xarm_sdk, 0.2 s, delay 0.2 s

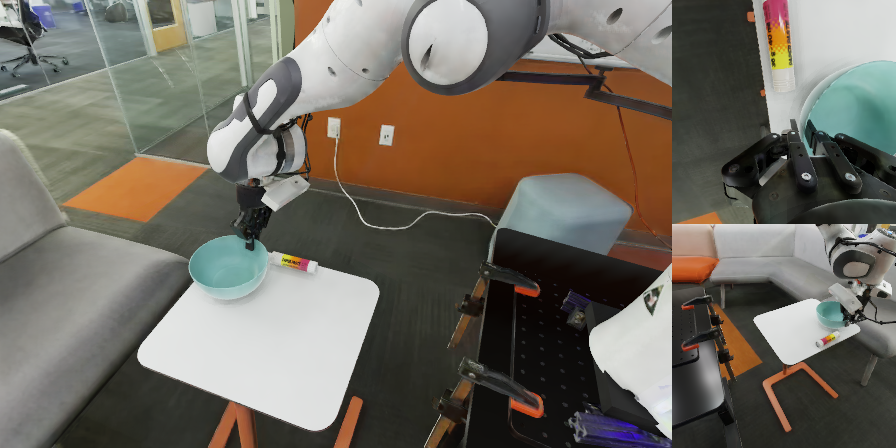R 711 -110 54, 2 16 -99, 1 99 16, 16. Camera 294 390 610, 30 -73 -61, -91 -41 4
arm.set_servo_cartesian([710.7, -110.0, 54.1, 170.7, 1.2, 179.0])
arm.set_gripper_position(157)

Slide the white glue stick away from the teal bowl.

arm.set_servo_cartesian([707.3, -111.4, 54.3, 171.1, -0.2, 180.0])
arm.set_gripper_position(337)
